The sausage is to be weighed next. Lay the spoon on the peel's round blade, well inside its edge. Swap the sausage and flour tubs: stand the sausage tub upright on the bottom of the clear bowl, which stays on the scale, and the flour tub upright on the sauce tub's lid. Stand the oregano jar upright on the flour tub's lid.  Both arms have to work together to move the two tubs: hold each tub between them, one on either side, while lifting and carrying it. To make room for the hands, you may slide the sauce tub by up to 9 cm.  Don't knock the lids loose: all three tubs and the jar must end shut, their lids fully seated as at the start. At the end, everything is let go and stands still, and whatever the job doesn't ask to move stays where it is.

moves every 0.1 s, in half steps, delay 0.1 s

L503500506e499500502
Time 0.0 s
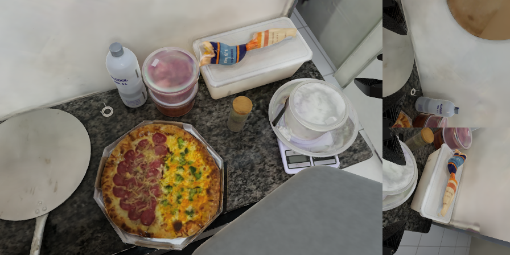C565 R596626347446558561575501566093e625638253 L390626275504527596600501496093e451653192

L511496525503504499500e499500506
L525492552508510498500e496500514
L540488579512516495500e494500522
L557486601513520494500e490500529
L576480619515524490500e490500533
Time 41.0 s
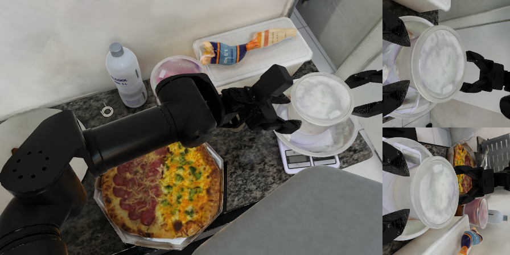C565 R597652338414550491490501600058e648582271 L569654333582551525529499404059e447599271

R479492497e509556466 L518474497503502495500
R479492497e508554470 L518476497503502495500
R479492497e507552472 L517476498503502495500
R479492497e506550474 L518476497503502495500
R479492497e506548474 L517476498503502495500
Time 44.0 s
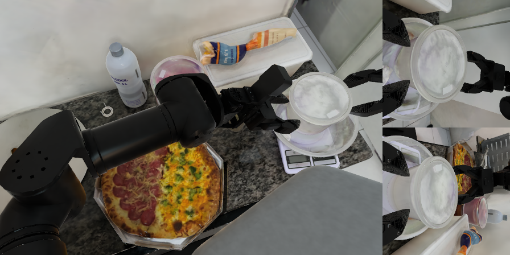C565 R596652339413549491490501600058e649590267 L568655334582552525530500405059e446599271

R487494490 L525470494502504492500
R487494490 L525472494501504494500
R487494490 L525472494503502495500
R487494490 L525470494504502493500
R487494490 L526470492502504492500
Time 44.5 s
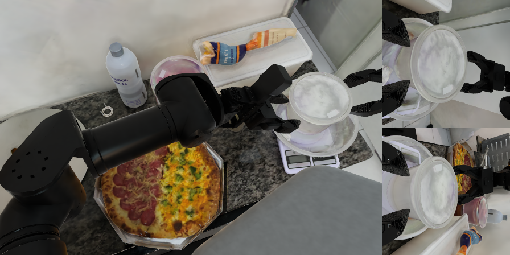C565 R596652339413549491490501600058e649590267 L568655334582552525530499405059e446598271

R487494490 L523470493502504492500
R487494490 L525470494502504492500
R487484490500496504500 L526460492503504495500
R490474489500496507500 L526448492502504497500
R490468489500496507500 L528438491
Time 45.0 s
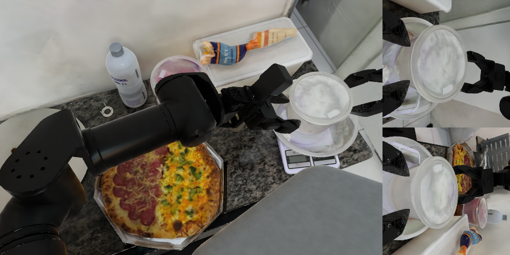C565 R596651339413549491491501600058e649591266 L568654333581552525530499405059e446598271

R490468489500496507500 L528438491504502498500
R491468488500496507500 L528440491503502499500
R490468489500496507500 L528438491
R490466489500496507500e503494495 L527438493502504497500
R490466489500496507500e502492497 L527440493502504497500
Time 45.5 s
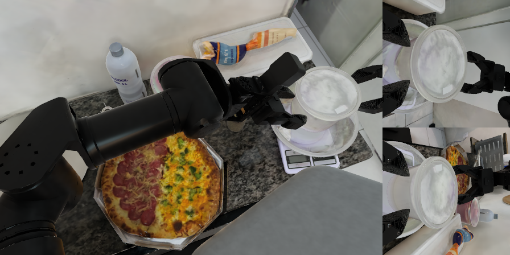C565 R597645338411545492491501600058e650593263 L569646333579556525530499405058e447592272

R490476489500494504500 L526448495502504497500
R485476486500494504500 L522450490503504495500
R481472482 L517448487503504495500
R480472483 L517452487504504493500
R475476479501498503500 L512456484504506493500
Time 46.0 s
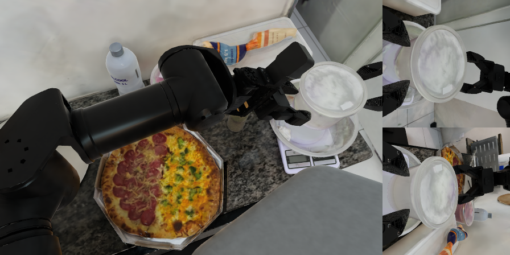C565 R597640337410544492492502600058e651593260 L568640332578557524530500404058e447588273

R471482471 L507462476502508492500
R466480471502498504500 L504462477502508492500
R466484471 L504466477502508492500
R467488469502498504500 L503470474504508493500
R466490466501500503500 L503472471503508495500
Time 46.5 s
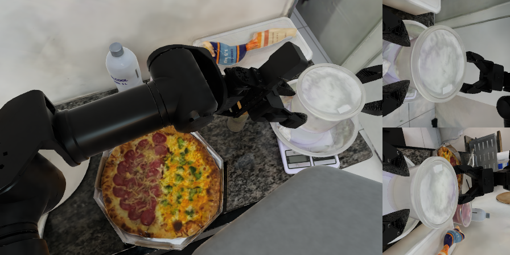C565 R593638333410544495495502600059e652596252 L564638329579557522527500404058e442586271

R465490465e505498468 L503472471501508494500
R464490467501498503500e506494471 L502474473502508492500
R465490465501498503500 L501476470504508493500
R465490465 L502478469503508495500
R467490469501498503500 L505478473501508494500
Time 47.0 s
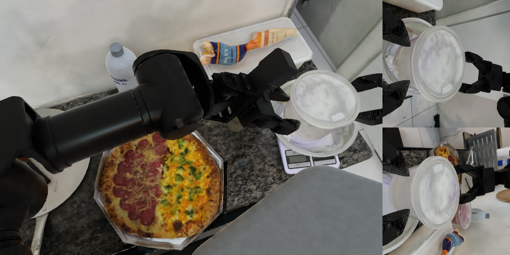C565 R588638327410544498499502600059e653597244 L560637324580557519523500403058e436586269

R465490468 L503478474501508494500
R464490467502498504500 L503478471501508494500
R464490467502498504500 L501478470503508495500
R465488465501498503500 L501478470503508495500
R465488465501498503500 L501478470502508492500
